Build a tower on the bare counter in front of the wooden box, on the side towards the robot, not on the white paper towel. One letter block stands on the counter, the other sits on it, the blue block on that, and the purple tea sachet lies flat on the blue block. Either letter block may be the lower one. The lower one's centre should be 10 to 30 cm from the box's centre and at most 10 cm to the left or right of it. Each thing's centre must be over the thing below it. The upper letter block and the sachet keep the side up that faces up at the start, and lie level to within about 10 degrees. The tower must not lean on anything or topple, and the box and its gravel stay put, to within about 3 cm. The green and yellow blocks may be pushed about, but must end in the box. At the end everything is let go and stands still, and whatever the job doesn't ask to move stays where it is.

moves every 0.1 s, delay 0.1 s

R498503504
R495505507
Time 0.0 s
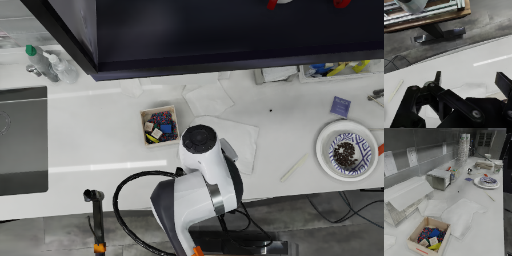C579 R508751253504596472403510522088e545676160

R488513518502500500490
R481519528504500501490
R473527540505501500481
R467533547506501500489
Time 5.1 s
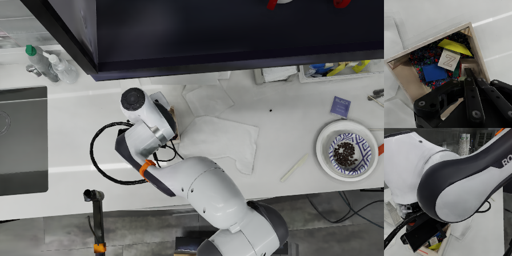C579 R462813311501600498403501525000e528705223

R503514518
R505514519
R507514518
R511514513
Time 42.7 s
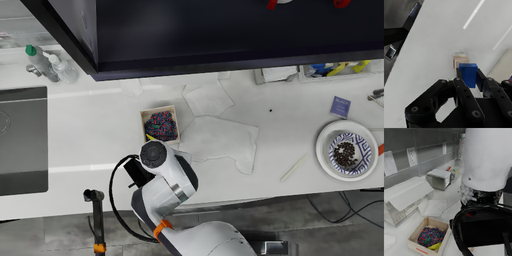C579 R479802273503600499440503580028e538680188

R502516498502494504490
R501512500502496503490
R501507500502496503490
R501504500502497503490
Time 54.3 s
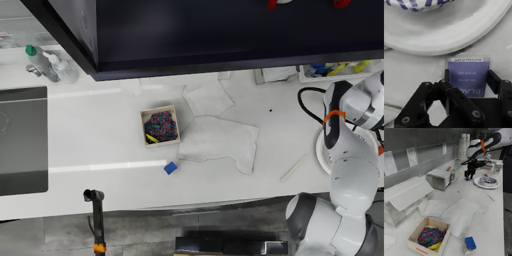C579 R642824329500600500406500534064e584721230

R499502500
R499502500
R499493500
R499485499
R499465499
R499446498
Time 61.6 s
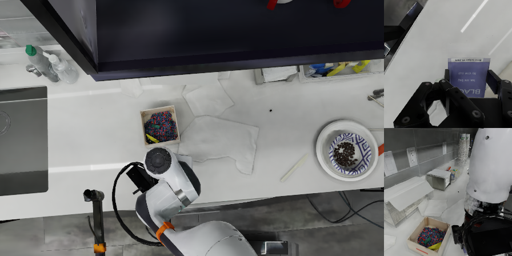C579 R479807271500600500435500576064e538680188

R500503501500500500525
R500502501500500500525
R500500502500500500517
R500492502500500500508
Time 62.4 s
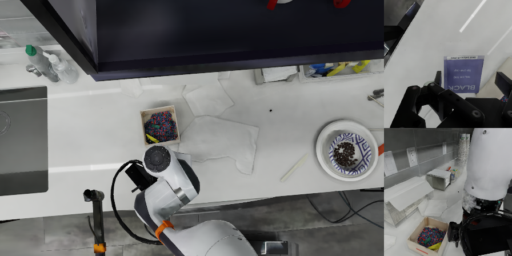C579 R478804273499600501435499576088e538680188

R510440483
R516438474
R520439468
R520449469
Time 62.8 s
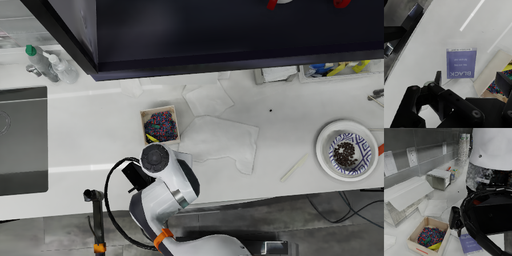C579 R479789271500600501437499577088e540678179

R520460471499497501500
R516477477499497501500
R513490482499497501500
R509498485498497500500
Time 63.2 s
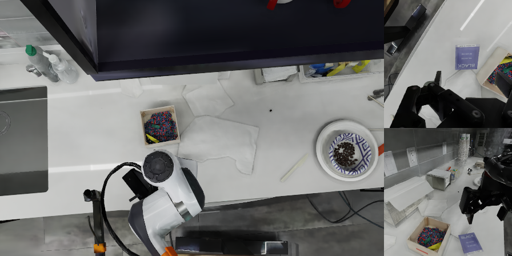C579 R482777266500600502437498577088e543676168

R507502487498497500500
R506501489498497501500
R505500490498497501500
R505499492
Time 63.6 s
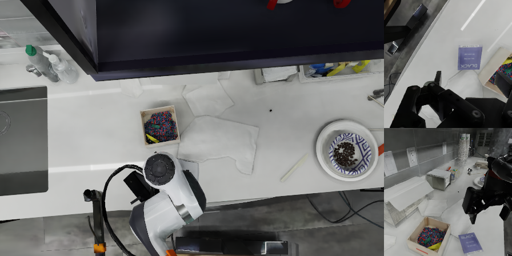C579 R483777265500600501436499577088e543676167

R504498494
R503498496
R502499498
hold
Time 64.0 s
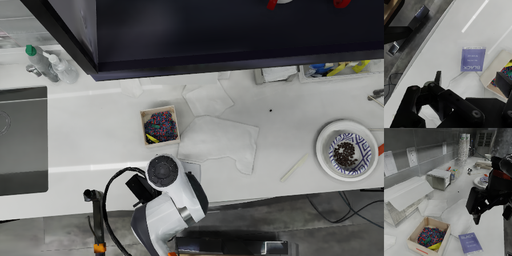C579 R484777263499600500435499576088e544676165

hold
R500501502
R500501502
R499500502
R499500502
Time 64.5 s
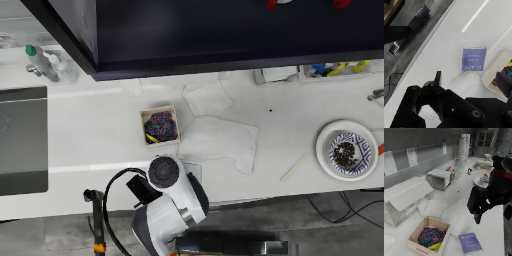C579 R485777262499600501435499576088e544676164

R498500501
R498500501
R498500501
R498500501
R498500501
R498500501
R498500501
R498500501
R498500501
R499500501
R499501501
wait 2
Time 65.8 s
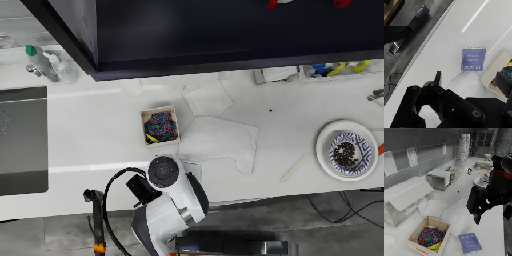C579 R484777263499600500435499576088e544676164

hold
hold
hold
hold
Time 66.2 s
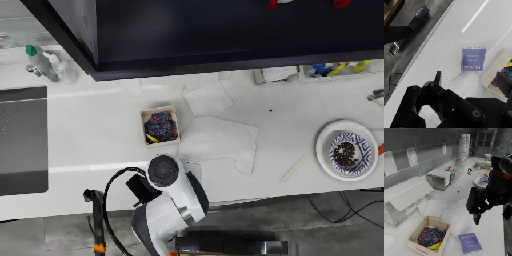C579 R484777263499600500435499576088e544676165

hold
hold
hold
hold
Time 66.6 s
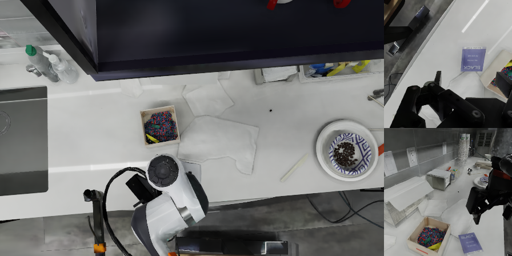C579 R484777263499600500435499576088e544676165

hold
hold
hold
hold
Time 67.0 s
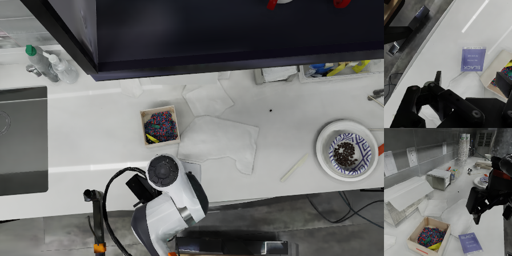C579 R484777263499600500435499576088e544676165

hold
hold
hold
hold
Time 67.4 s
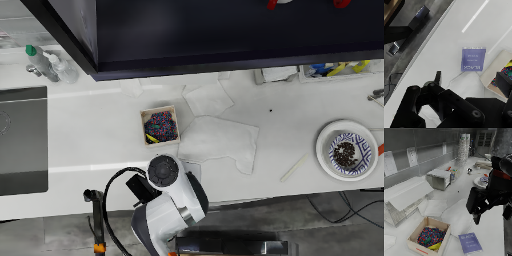C579 R484777263499600500435499576088e544676165

done
